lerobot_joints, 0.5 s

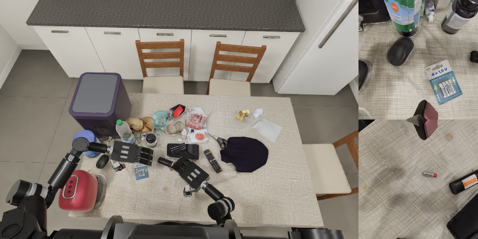R joints 91 -103 -111 -92 -149 -37 133, 309 -50 123, -26 81 -52, 84 -7 -53, 113, tips -36 86 165, 53 205 223, 50 232 198, 51 252 166. L joints 38 57 135 72 65 73 84, 425 301 132, -70 -25 -67, -66 59 47, 115, tips -32 -93 163, 50 -213 208, 42 -241 185, 42 -259 153. Camera 79 -17 1371, 47 1 -88, 3 -100 0
{"right_j1.pos": 90.5, "right_j2.pos": -103.2, "right_j3.pos": -111.2, "right_j4.pos": -91.9, "right_j5.pos": -148.6, "right_j6.pos": -36.8, "right_j7.pos": 133.1, "right_grip.pos": 96, "right_thumb_x.pos": -36.1, "right_thumb_y.pos": 85.6, "right_thumb_z.pos": 165.4, "right_index_x.pos": 53.4, "right_index_y.pos": 204.9, "right_index_z.pos": 222.8, "right_middle_x.pos": 49.6, "right_middle_y.pos": 232.1, "right_middle_z.pos": 198.1, "right_ring_x.pos": 50.6, "right_ring_y.pos": 251.5, "right_ring_z.pos": 166.4, "left_j1.pos": 38.2, "left_j2.pos": 57.0, "left_j3.pos": 134.9, "left_j4.pos": 71.9, "left_j5.pos": 64.8, "left_j6.pos": 73.1, "left_j7.pos": 83.7, "left_grip.pos": 94, "left_thumb_x.pos": -31.6, "left_thumb_y.pos": -92.6, "left_thumb_z.pos": 163.4, "left_index_x.pos": 49.5, "left_index_y.pos": -212.9, "left_index_z.pos": 207.9, "left_middle_x.pos": 42.0, "left_middle_y.pos": -241.0, "left_middle_z.pos": 184.6, "left_ring_x.pos": 41.8, "left_ring_y.pos": -259.3, "left_ring_z.pos": 152.5}

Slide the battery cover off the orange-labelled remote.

{"right_j1.pos": 86.7, "right_j2.pos": -103.5, "right_j3.pos": -109.8, "right_j4.pos": -93.9, "right_j5.pos": -148.8, "right_j6.pos": -37.5, "right_j7.pos": 134.8, "right_grip.pos": 96, "right_thumb_x.pos": -35.4, "right_thumb_y.pos": 85.7, "right_thumb_z.pos": 165.8, "right_index_x.pos": 53.8, "right_index_y.pos": 205.0, "right_index_z.pos": 222.9, "right_middle_x.pos": 49.2, "right_middle_y.pos": 232.0, "right_middle_z.pos": 198.1, "right_ring_x.pos": 50.8, "right_ring_y.pos": 251.6, "right_ring_z.pos": 166.5, "left_j1.pos": 38.2, "left_j2.pos": 57.0, "left_j3.pos": 134.9, "left_j4.pos": 71.9, "left_j5.pos": 64.8, "left_j6.pos": 73.1, "left_j7.pos": 83.7, "left_grip.pos": 94, "left_thumb_x.pos": -31.3, "left_thumb_y.pos": -92.7, "left_thumb_z.pos": 163.4, "left_index_x.pos": 49.5, "left_index_y.pos": -212.8, "left_index_z.pos": 207.8, "left_middle_x.pos": 42.0, "left_middle_y.pos": -241.0, "left_middle_z.pos": 184.6, "left_ring_x.pos": 41.0, "left_ring_y.pos": -259.0, "left_ring_z.pos": 152.4}
